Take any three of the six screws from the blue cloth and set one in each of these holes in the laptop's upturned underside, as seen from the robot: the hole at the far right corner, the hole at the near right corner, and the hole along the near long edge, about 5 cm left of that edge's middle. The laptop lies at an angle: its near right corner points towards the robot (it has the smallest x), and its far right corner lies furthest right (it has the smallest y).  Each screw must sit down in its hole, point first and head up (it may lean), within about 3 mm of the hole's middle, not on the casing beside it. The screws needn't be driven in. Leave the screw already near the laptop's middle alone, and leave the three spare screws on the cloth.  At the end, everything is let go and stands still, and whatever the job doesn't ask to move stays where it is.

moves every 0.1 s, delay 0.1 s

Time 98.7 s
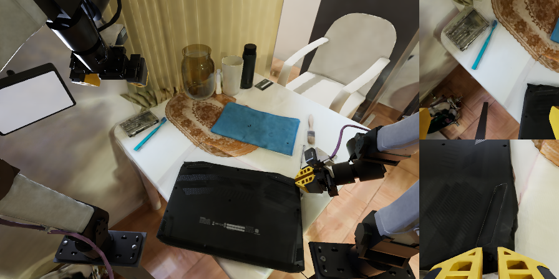C548 R562641335415552511515504599008 L448573366500588547600501498093

R500458502
R500455502
R499461498
R499468496496500501500
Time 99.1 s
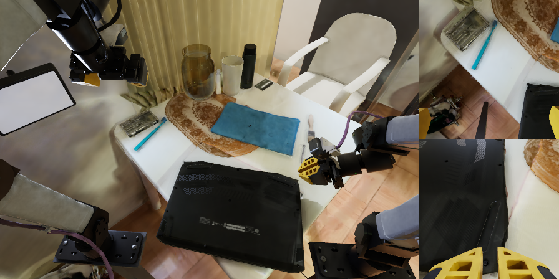C548 R562631337415552513515500599008 L448573366500588547600501498093

R499478495496500501500
R499484497
R499488498
R500489500
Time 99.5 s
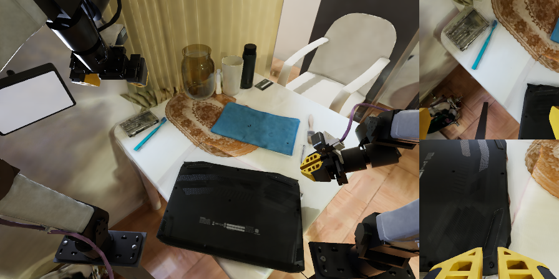C548 R562627336415551511515504599008 L448573366500588547600501498093

R500489502
R500489502
R500491502
R500495501
